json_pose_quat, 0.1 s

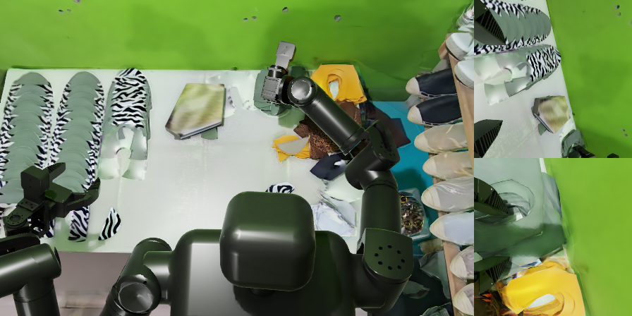R 601 -115 43, 37 -29 -88, -32 -93 18, 58. L 264 443 234, 76 -30 -57, -38 -93 -2, 94. Camera -24 45 1207, 32 1 -95, 1 -100 0
{"right": {"position": [0.601, -0.115, 0.043], "rotation": [0.123, 0.960, -0.138, 0.210], "gripper": 0.058}, "left": {"position": [0.264, 0.443, 0.234], "rotation": [0.081, 0.870, -0.175, 0.454], "gripper": 0.094}}

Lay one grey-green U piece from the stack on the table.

{"right": {"position": [0.600, -0.113, 0.046], "rotation": [0.124, 0.960, -0.138, 0.208], "gripper": 0.026}}
